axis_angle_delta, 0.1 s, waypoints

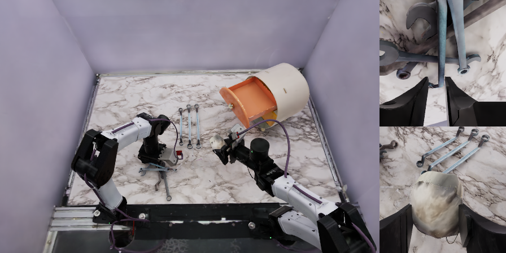R 267 -77 141, 61 75 -24, 78 -63 0, 55. L 230 230 35, -18 4 -98, -96 19 19, 24. Camera -150 -16 954, 52 7 -85, 9 -100 -3

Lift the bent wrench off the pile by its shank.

right position: 0.0 0.0 0.1; rotation: 0.15 -0.83 -0.53 0.4; gripper: 4.9
left position: -0.6 0.3 -0.2; rotation: 0.27 0.65 -0.71 0.9; gripper: 2.4
